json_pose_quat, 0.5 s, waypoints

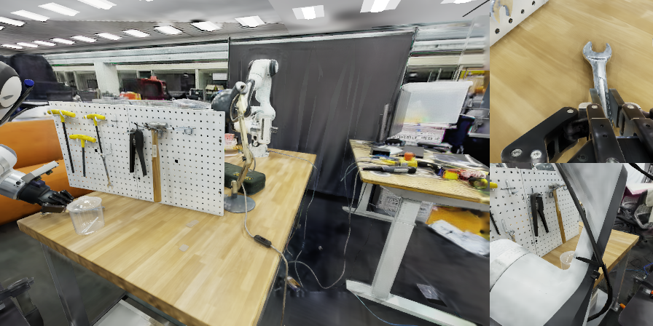R 423 432 20, 57 -57 -59, -70 -71 1, 14. Camera 151 -462 459, 83 46 -32, 50 -87 4
{"arm": {"position": [0.423, 0.432, 0.020], "rotation": [0.175, 0.825, -0.337, 0.419], "gripper": 0.014}}

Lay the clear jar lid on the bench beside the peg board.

{"arm": {"position": [0.428, 0.433, 0.013], "rotation": [0.173, 0.825, -0.336, 0.420], "gripper": 0.042}}
